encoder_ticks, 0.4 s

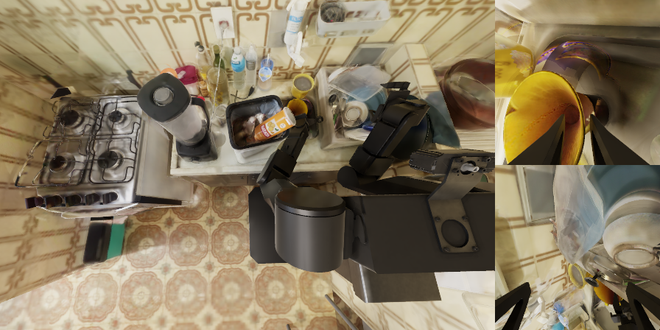R joints -23 -11 -5 -118 -7 -79 76, 449 -230 252, 79 0 -62, -62 -2 -79, 99. L joints 20 0 -35 62 -37 -13 -24, 519 -8 -6, 78 -25 -58, -63 -37 -68, 26. Camera 43 313 822, 24 -1 -97, -2 -100 0
1792,1928,1992,705,1965,1145,2909,99,2280,2047,1655,2757,1622,1904,1772,26

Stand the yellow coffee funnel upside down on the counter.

1792,1928,1992,705,1965,1145,2909,99,2280,2044,1649,2757,1622,1901,1773,0
